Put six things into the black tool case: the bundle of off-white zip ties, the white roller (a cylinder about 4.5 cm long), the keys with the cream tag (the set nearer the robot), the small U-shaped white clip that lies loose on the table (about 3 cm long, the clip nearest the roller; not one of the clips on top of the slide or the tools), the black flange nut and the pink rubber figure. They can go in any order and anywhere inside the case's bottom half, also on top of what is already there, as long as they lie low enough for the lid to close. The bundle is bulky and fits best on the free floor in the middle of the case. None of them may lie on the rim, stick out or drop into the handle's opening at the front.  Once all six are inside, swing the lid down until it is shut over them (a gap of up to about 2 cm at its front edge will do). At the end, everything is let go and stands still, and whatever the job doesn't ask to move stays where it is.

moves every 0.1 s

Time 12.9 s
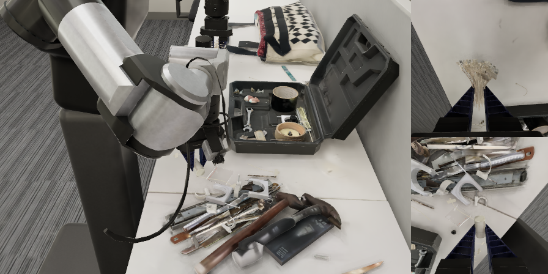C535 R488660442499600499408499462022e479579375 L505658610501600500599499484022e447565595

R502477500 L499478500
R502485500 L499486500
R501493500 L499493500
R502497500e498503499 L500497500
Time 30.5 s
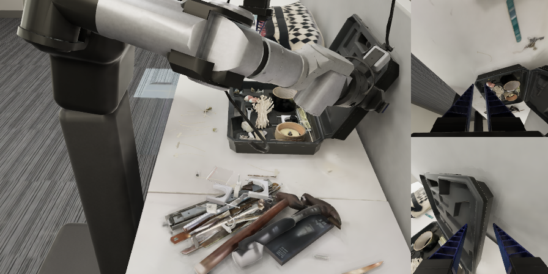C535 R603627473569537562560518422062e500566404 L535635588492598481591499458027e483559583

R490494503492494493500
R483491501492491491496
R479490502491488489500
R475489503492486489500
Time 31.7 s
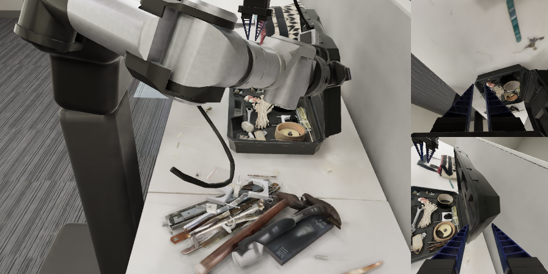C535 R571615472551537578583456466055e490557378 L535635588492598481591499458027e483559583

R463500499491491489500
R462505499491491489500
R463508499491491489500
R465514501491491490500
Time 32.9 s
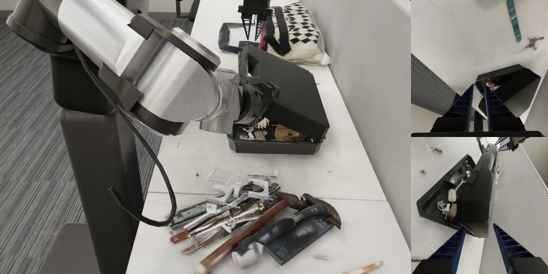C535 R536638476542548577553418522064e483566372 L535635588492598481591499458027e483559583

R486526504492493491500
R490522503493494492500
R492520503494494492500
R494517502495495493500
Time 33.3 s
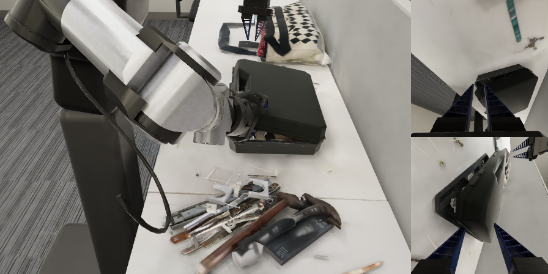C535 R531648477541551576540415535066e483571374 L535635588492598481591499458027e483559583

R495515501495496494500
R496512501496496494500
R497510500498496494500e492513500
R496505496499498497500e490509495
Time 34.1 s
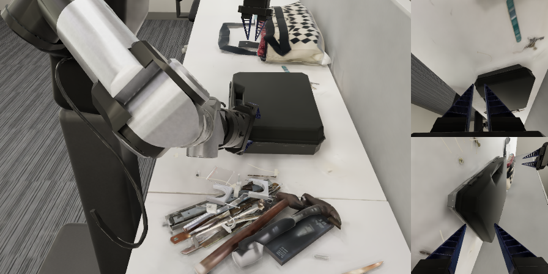C535 R527652473540552575530415542067e478575371 L535635588492598481591499458027e483559583

R489489478
R489481477
R489474480
R491470485
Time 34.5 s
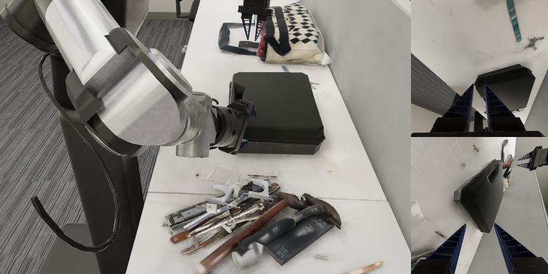C535 R523644464541552575531415542067e472567363 L535635588492598481591499458027e483559583

R492471487
R495478491
R497485495
R498493498
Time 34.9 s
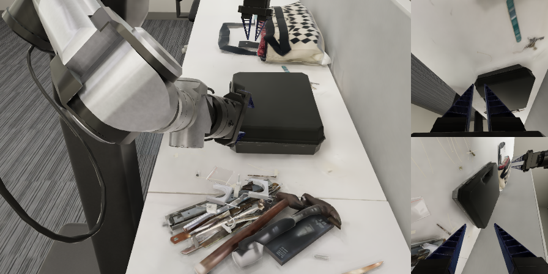C535 R521637461541552575531415542067e470560360 L535635588492598481591499458027e483559583

R500497499
hold
hold
hold
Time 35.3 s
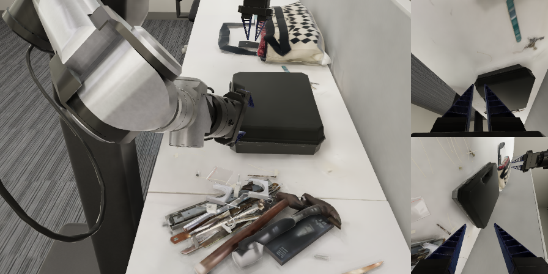C535 R521637461541552575531415542067e470560359 L535635588492598481591499458027e483559583

hold
hold
hold
hold
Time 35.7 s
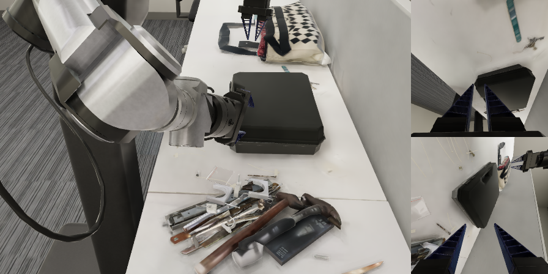C535 R521636461541552575531415542067e470560359 L535635588492598481591499458027e483559583

hold
hold
hold
hold
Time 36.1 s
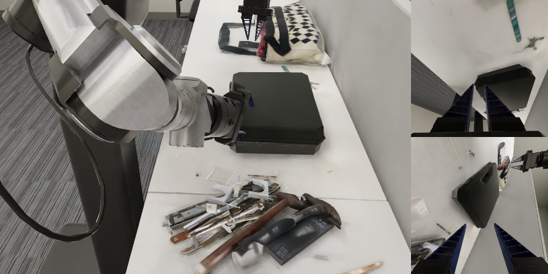C535 R521636461541552575531415542067e470559359 L535635588492598481591499458027e483559583

done
